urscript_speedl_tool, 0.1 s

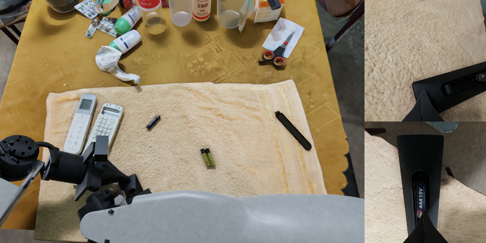R -111 545 -3, -1 100 1, -88 0 -47, 0. L -156 559 80, 77 63 -9, 15 -32 -94, 0. Camera 584, -4 93 36, 100 5 0

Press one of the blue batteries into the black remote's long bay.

speedl(in_tool([0.050, -0.005, 0.012, 0.00, 0.00, 0.00]), a=5) # right
rq_move(255) # right
speedl(in_tool([0.000, 0.000, 0.000, 0.00, 0.00, 0.00]), a=5) # left
rq_move(255) # left
